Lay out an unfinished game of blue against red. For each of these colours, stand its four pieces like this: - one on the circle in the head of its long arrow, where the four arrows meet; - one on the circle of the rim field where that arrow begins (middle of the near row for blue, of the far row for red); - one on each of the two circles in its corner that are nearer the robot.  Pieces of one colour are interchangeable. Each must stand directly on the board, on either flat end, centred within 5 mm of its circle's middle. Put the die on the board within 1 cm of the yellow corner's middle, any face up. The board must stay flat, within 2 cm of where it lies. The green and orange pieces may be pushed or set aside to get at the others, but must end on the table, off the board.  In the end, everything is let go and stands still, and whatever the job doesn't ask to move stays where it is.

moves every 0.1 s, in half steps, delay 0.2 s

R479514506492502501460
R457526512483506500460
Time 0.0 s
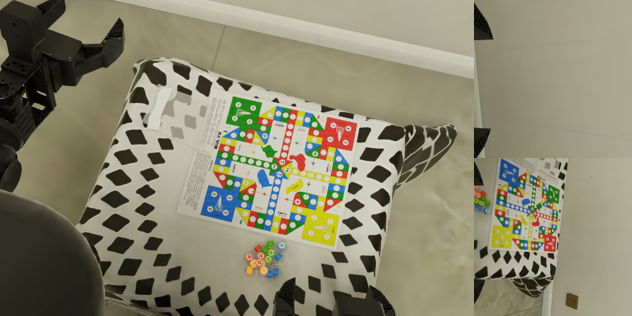C569 R531697286506560580599504489094e512628160 L447695392538527589592499461095e398659258

R445534518484506502460e512540532
R446542520484506502460e520544535
R458540514485502501474
R457540516486502503484
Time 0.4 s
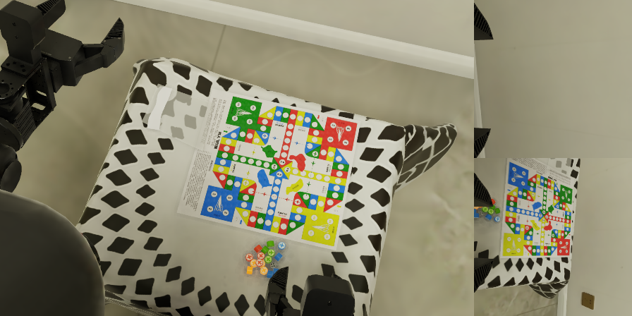C569 R524704287510569572599503484054e511633165 L447695392538527589592499461095e398659258

R459552511484506502493e502540544
R464544513487504500500e512536538
R472544511487502500500
R475544507488504502500
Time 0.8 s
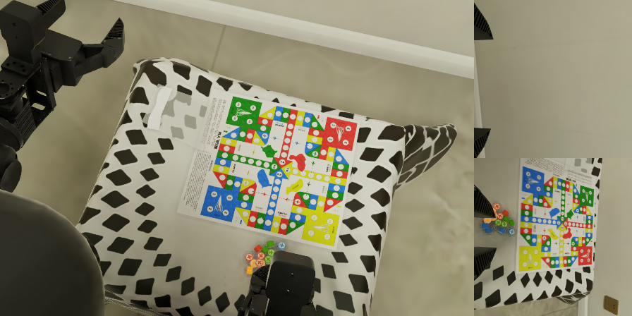C569 R516714289511577563598502480033e512640172 L447695392538527589592499461095e398659258

R475540507488504502500e507526536
R481534505490502502500e522524530
R492518507
R493516503496500500500
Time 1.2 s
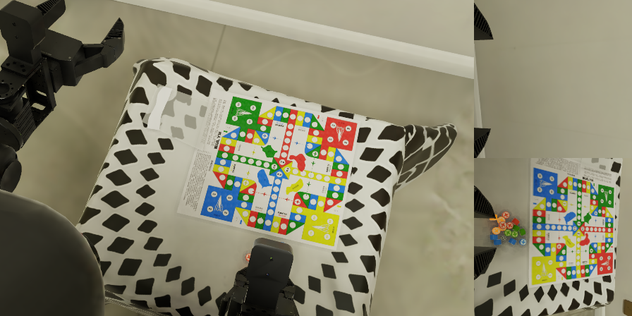C569 R511722290512582556597501477033e511645179 L447695392538527589592499461095e398659258

R492518501494502500500
R491516504494502502500e527514520
R493514505494502502500e539514519
R500514504
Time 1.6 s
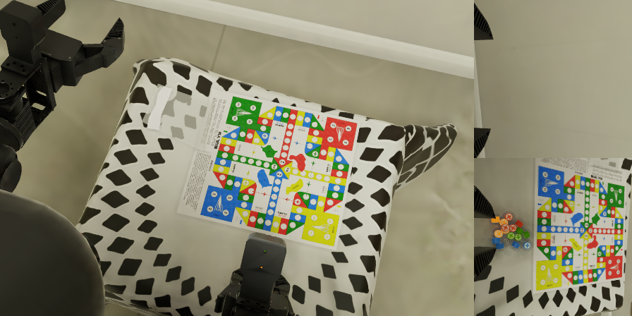C569 R509726291512585552597501477033e513647182 L447695392538527589592499461095e398659258

R493512505496500500500
R494514500
R497508503498502501500e531508514
R498504501e533504509
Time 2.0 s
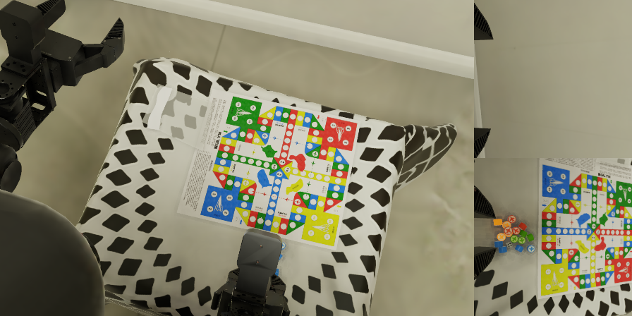C569 R508729291512586549597500476033e517649185 L447695392538527589592499461095e398659258

R505500502
hold
hold
hold
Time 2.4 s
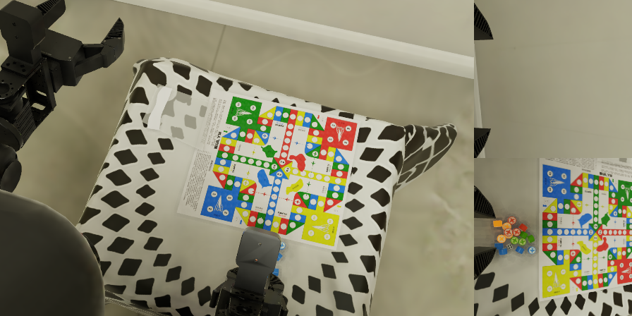C569 R508729291512587549597500475033e520650187 L447695392538527589592499461095e398659258

hold
R504508522500500500492
R508516544500500500492
R509518546500500500493
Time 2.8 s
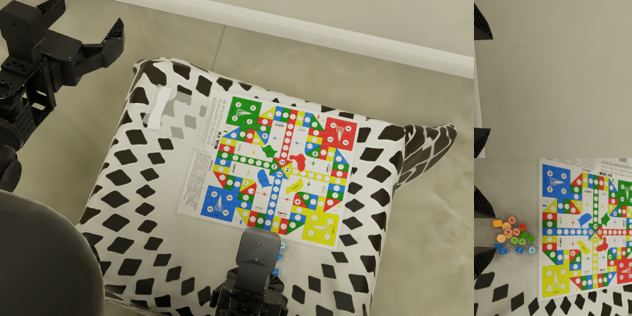C569 R508730292512587548597500475032e520651188 L447695392538527589592499461095e398659258

R509518535e532514539
R506520517e540506526
R508520505
R499516498
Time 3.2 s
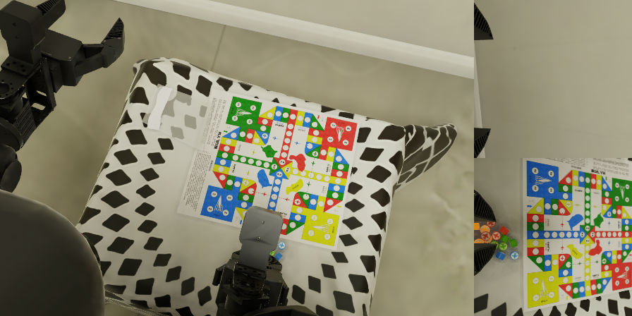C569 R509733299512587548597501475025e522654194 L447695392538527589592499461095e398659258

R499512498
R503506501502500499490e529500508
R502504499502500499490e533498509
R502502499499500498485
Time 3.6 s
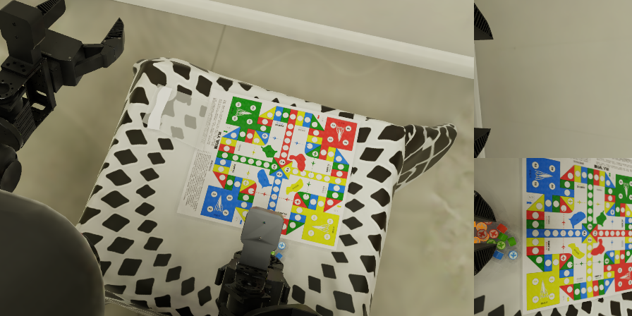C569 R509736300512587549597501475024e525654196 L447695392538527589592499461095e398659258

R498500501500500500489
R501498502500500500494
Re522498507
R502490499e526498505
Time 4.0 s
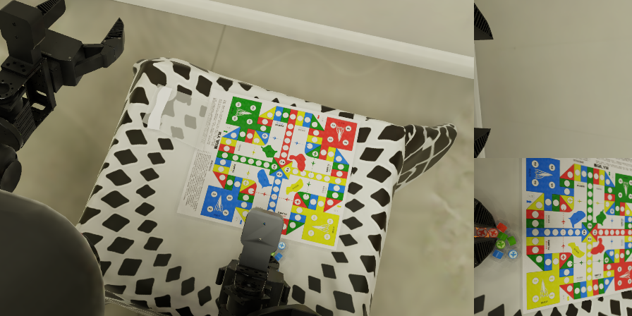C569 R509736300512586549597500475010e529654197 L447695392538527589592499461095e398659258

R503482501
R498468501
R500460500
R504472500
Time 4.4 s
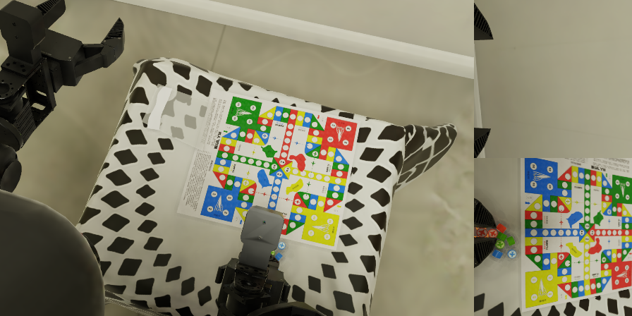C569 R509733300512586549597500475010e531653197 L447695392538527589592499461095e398659258

R504490500
R504500499
hold
hold
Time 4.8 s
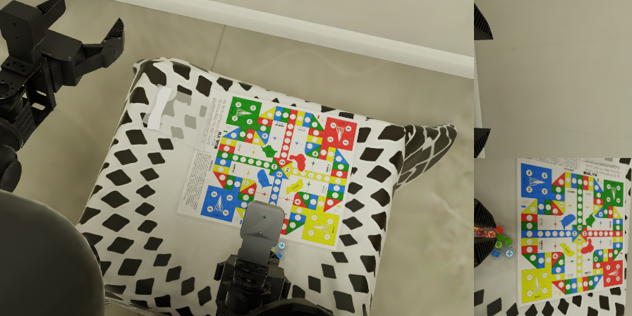C569 R509729300512586549597501475010e532653197 L447695392538527589592499461095e398659258

hold
R509498529500494500500
R515496558500490500500
R518492553501494497500
R515496550502494499500
R512500560500490500500
R520494576500490500500e526506576
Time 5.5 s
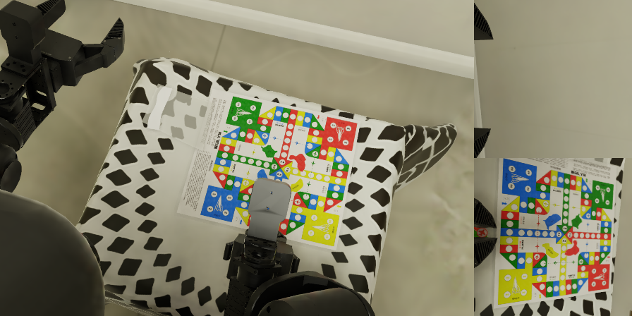C569 R512728308510586549598500480010e534655205 L447695392538527589592499461095e398659258

R511496547e522500547
R513498546501494497500
R510504556500490500500
R518498577502490499500
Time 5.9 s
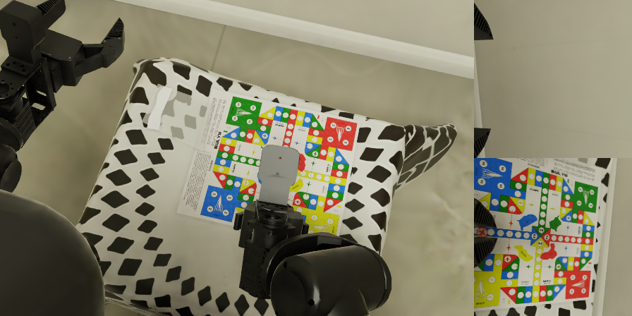C569 R514729319507587549599500486010e538655217 L447695392538527589592499461095e398659258

R515500546
R512502544499494498500
R511506558498490501500
R519500578502490499500
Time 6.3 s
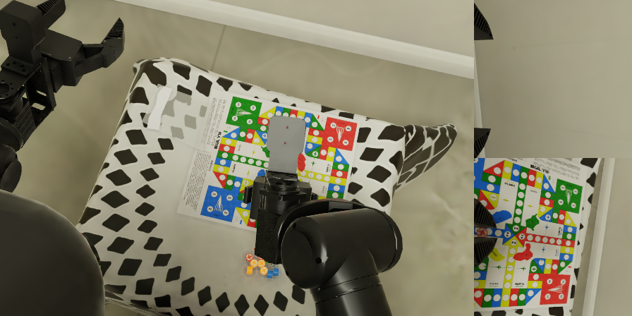C569 R517728330505586550600500491010e541655226 L447695392538527589592499461095e398659258

R511500547
R508502544500494500500
R509508559500492500500
R518504577501490497500
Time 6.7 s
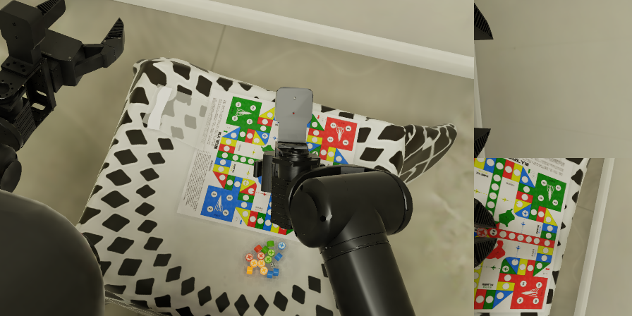C569 R520729341502586550600500496010e542652237 L447695392538527589592499461095e398659258

R511502545500494500500e510480550
R510506539500496500500
R512514543499492498500
R513510546499492498500
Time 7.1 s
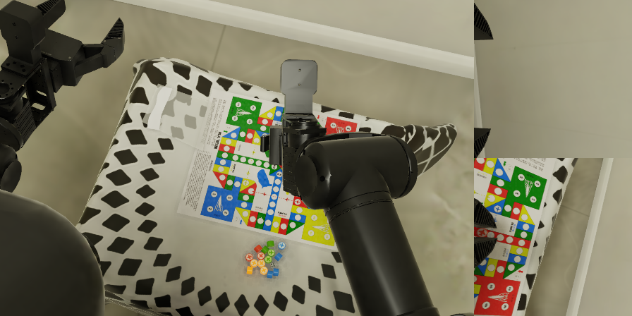C569 R522730352498586550600501502010e543649248 L447695392538527589592499461095e398659258

R507506540
R506506532500496500500
R501504521
R502506516
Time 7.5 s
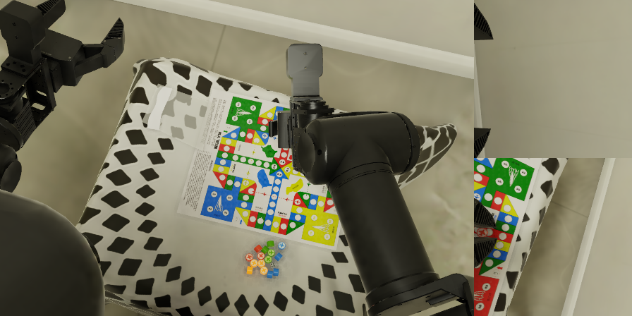C569 R525732360497587550600501506010e543645256 L447695392538527589592499461095e398659258

R500510513501498497500
R500510513501496497500
R500508513e503486520
R500508513e502484523
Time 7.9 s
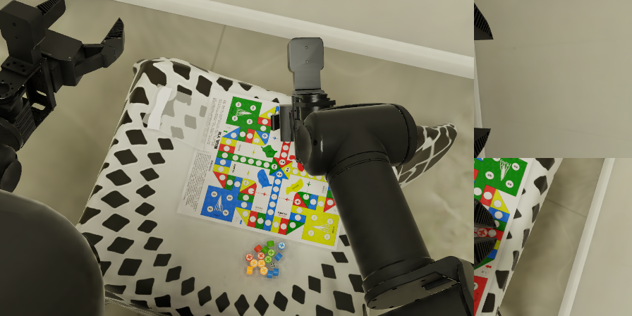C569 R525734363496587550600500507010e542643260 L447695392538527589592499461095e398659258

R505508513499496498500
R504506505
R500500504
R496500501
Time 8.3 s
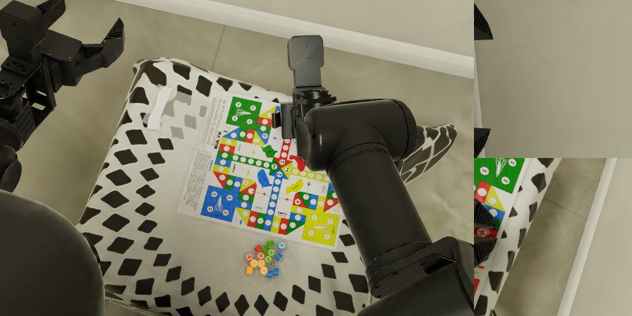C569 R526736364496587549600500509010e542641263 L447695392538527589592499461095e398659258

R495498504
R496498501
R496498501
hold
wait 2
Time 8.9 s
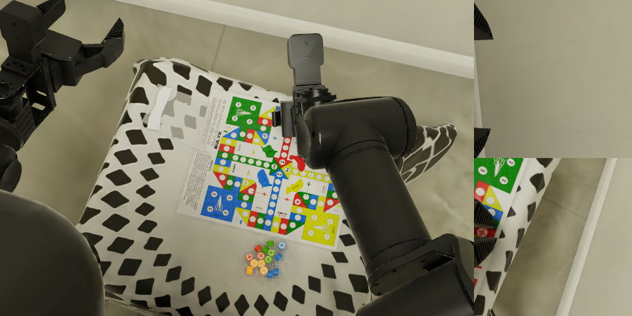C569 R526736365495587550600500509010e541641264 L447695392538527589592499461095e398659258

R499506503
R497512503
R496512501
R498506501
R500502500502500499507
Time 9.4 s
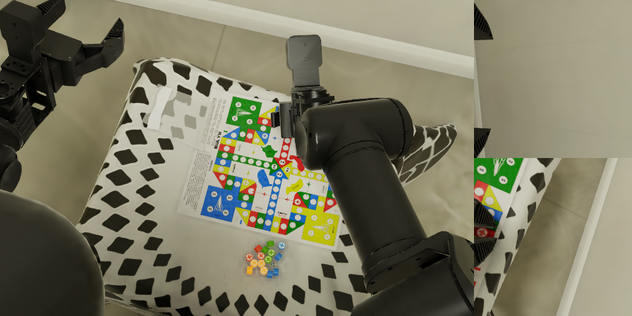C569 R525737365495587550600500510010e540641265 L447695392538527589592499461095e398659258

R500500500503500501507
R499496498501500502506
R504494499
R503480501
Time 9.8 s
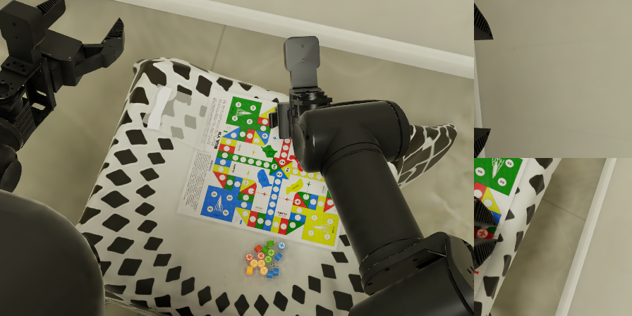C569 R525737365495586551600500510015e540641264 L447695392538527589592499461095e398659258

R502468499e526490496
R496468478493490498500e540488492
R489478453488476496500
R481484439486474497500
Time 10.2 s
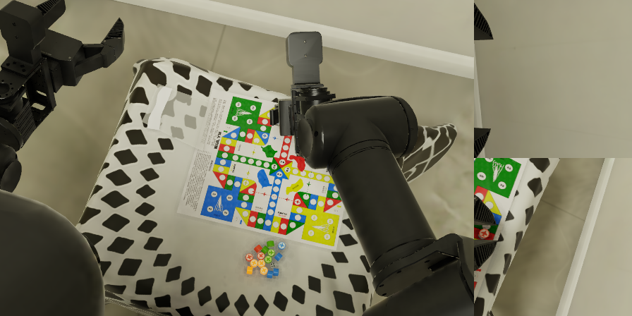C569 R525733364494587549599500511017e544640263 L447695392538527589592499461095e398659258

R480490430486474497500
R482494445489480498500
R483498442488480496500
R480498435485476495500
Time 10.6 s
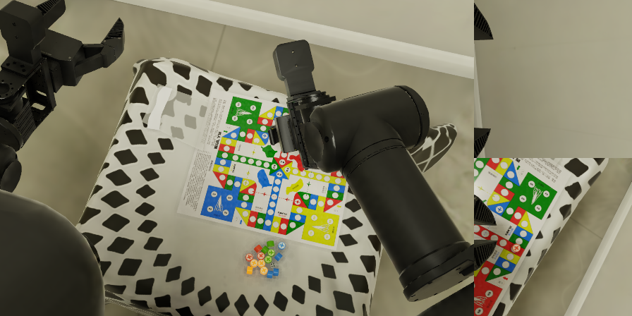C569 R522730353489591539596500528017e551638260 L447695392538527589592499461095e398659258

R485498444490480495500
R484498446490480495500
R482502434487476494500
R483502444490480495500
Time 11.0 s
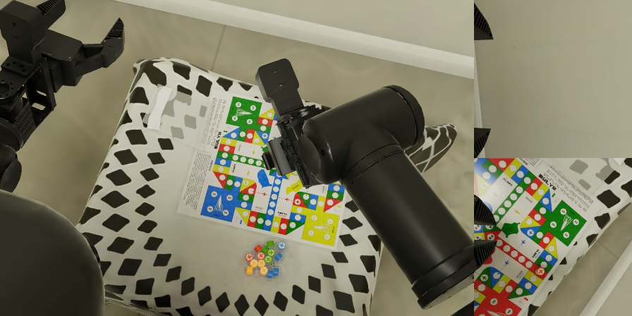C569 R518730341487595530591499541017e555637258 L447695392538527589592499461095e398659258

R486500445491480493500
R486502435488476492500
R485502444489478493500
R488504445491480493500
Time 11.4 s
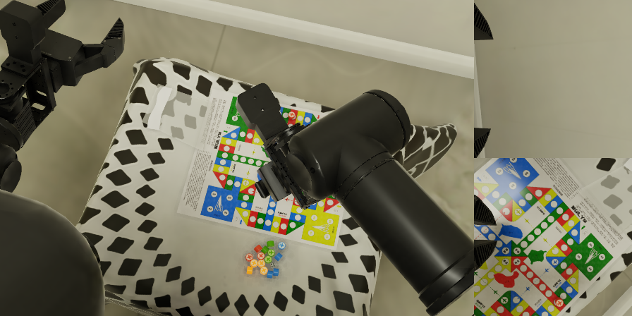C569 R514731328488597520584500555017e558636257 L447695392538527589592499461095e398659258

R485504437490476491500
R485504442491480493500
R487504449493482492500
R491506452493482492500
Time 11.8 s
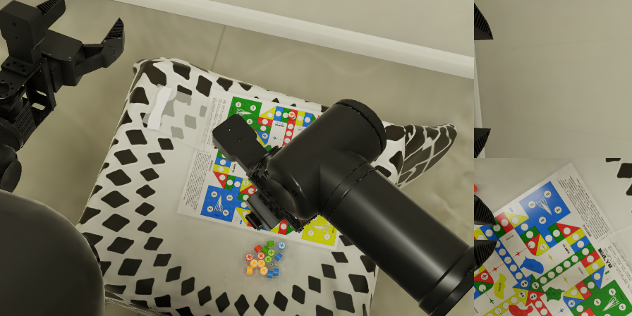C569 R511732316490599511574500567017e559635257 L447695392538527589592499461095e398659258

R489506455493484492500
R491502465495486493500
R492500479497492497500e505488513
R494502483497492497500e504484518
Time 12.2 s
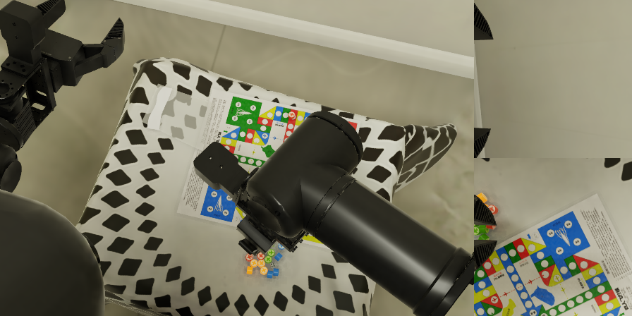C569 R509733307495600505566500575017e559635258 L447695392538527589592499461095e398659258

R500502489499492496500
R498504484499492496500
R494502483497494497500
R494502485497494497500
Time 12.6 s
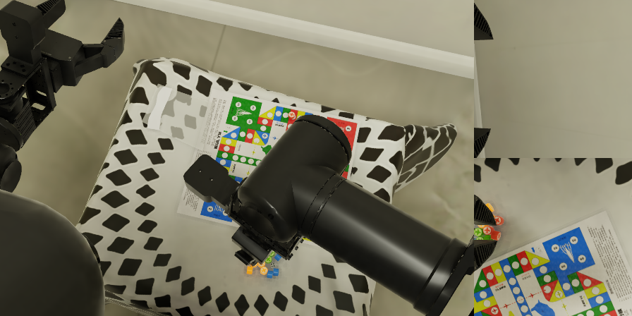C569 R508734303497600503561500579017e559633260 L447695392538527589592499461095e398659258

R495500487499492496500e501484519
R497502486499492496500e501482521
R500500496
hold
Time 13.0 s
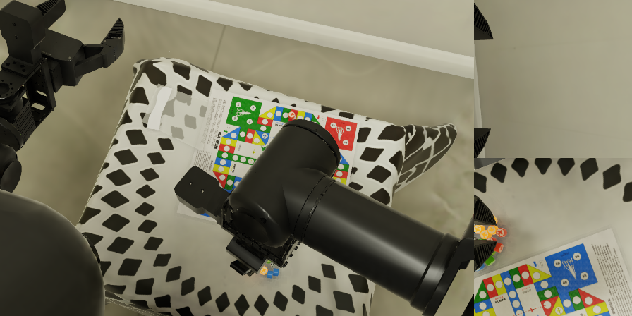C569 R507734300499600501557500582017e558633261 L447695392538527589592499461095e398659258

hold
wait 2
R489506506
R479510512
R478514515
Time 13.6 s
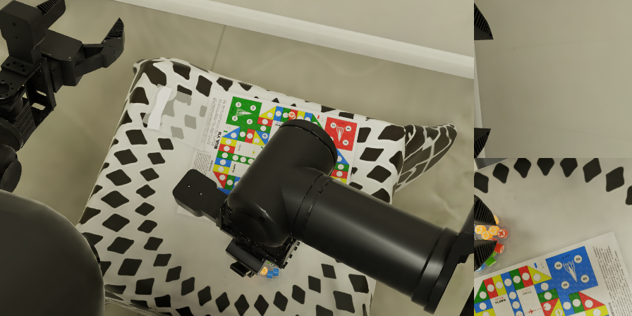C569 R507734299500600501556499583017e558632263 L447695392538527589592499461095e398659258

R485514512
R494516507e488492519
R499514503e494488517
R507512502
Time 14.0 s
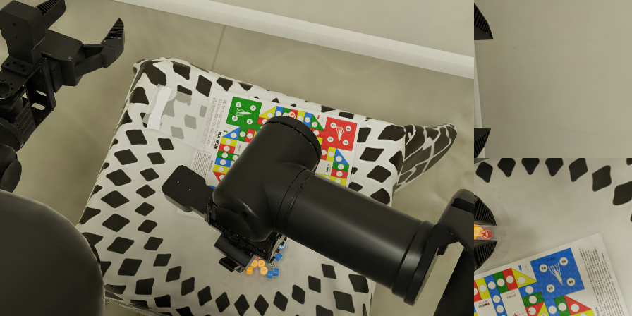C569 R503737301499600501556500583017e554633265 L447695392538527589592499461095e398659258

R502510499
R500508500
R500506500
R500504500500500500494
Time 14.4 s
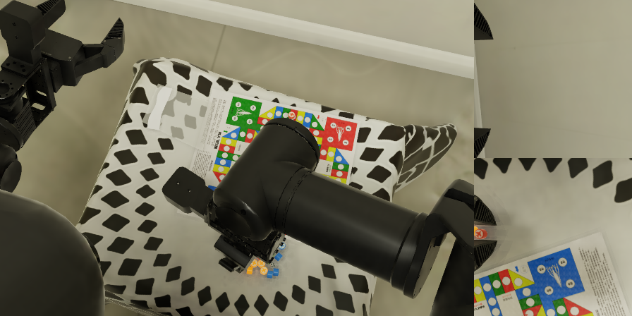C569 R503739302500600501556499583017e553631267 L447695392538527589592499461095e398659258

R500502500500500500494e498490511
R500502500500500500491e499488513
R503500503499500498494
R501498502
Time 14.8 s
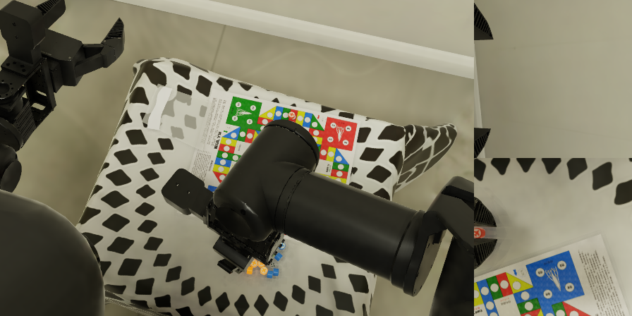C569 R503740302500600501556500583012e553631268 L447695392538527589592499461095e398659258

hold
R502490499
R502482499
R503468501
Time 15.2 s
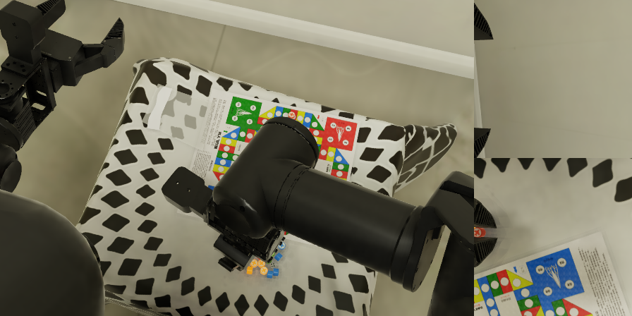C569 R503739302500600500556500583010e553630269 L447695392538527589592499461095e398659258

R501458504
R500470504e511480511
R499488503e506484511
R504500500
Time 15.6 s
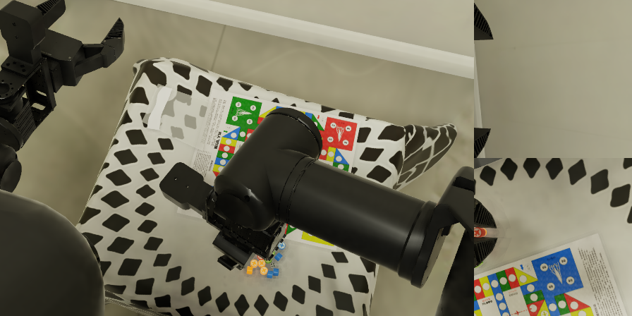C569 R503733302500600500557500582010e555629269 L447695392538527589592499461095e398659258

hold
hold
hold
R517496522503512503500
